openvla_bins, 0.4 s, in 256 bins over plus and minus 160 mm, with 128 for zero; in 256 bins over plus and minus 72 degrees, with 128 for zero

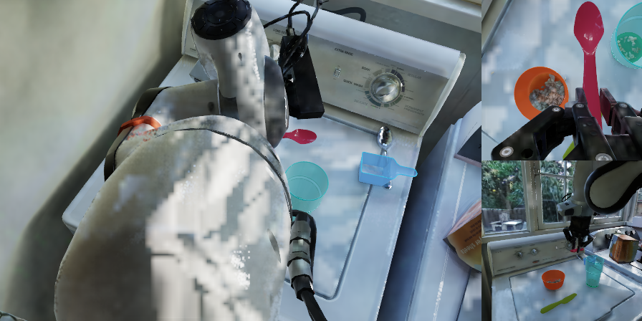R 44 -50 777, 19 31 93, 14 93 -34, 21. Camera 839, 3 -54 -84

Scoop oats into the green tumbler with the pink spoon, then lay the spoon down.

86 105 157 120 107 146 1
